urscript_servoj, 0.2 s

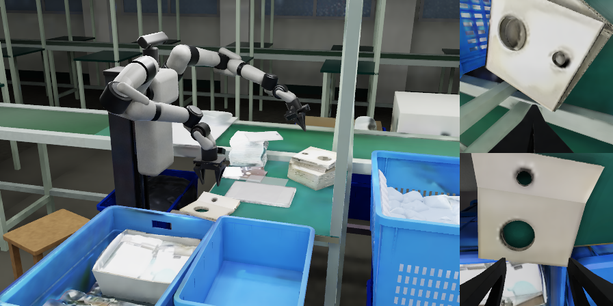R joints -53 75 -74 -142 -6 57 -55, 308 -181 121, 3 1 -100, 100 1 3, 56. L joints -55 67 -53 -105 -6 27 -49, 539 303 206, 46 -2 -89, -89 -5 -46, 0. Camera 934 -1643 812, -33 88 -34, 94 35 0
servoj([-0.9315, 1.3045, -1.2924, -2.4762, -0.1063, 0.9864, -0.9615]) # right
rq_move(96) # right
servoj([-0.9605, 1.1613, -0.9250, -1.8374, -0.0978, 0.4708, -0.8548]) # left
rq_move(255) # left

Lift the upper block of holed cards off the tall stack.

servoj([-0.9275, 1.3409, -1.2919, -2.4925, -0.1280, 0.9349, -0.9067]) # right
rq_move(103) # right
servoj([-0.8502, 1.0533, -0.8142, -1.6419, -0.0071, 0.5227, -0.7688]) # left
